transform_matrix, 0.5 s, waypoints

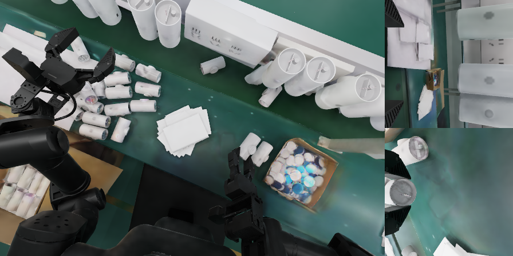R 261 -148 85, 68 -7 -73, 40 88 28, 44. L 485 342 264, 94 -25 -25, -26 -97 -2, 108. Camera 264 29 764, 7 2 -100, 23 -97 0
right matrix: -0.622 0.396 0.676 0.261 0.476 0.876 -0.075 -0.148 -0.622 0.275 -0.733 0.085; gripper: 0.044
left matrix: 0.236 -0.258 0.937 0.485 -0.082 -0.966 -0.245 0.342 0.968 -0.019 -0.249 0.264; gripper: 0.108

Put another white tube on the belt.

right matrix: -0.640 0.376 0.670 0.275 0.453 0.889 -0.066 -0.141 -0.621 0.261 -0.739 0.083; gripper: 0.000
